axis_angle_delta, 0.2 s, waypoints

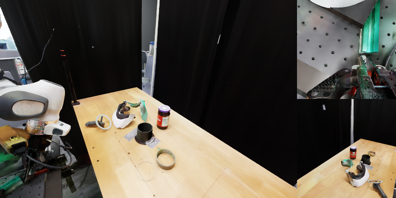R 105 118 14, -43 -24 -87, -49 87 0, 10. Camera 320 -324 480, 48 75 -46, 85 -52 4

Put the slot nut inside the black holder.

position: 2.0 0.9 4.6; rotation: 0.81 -0.51 -0.28 0.3; gripper: 0.0
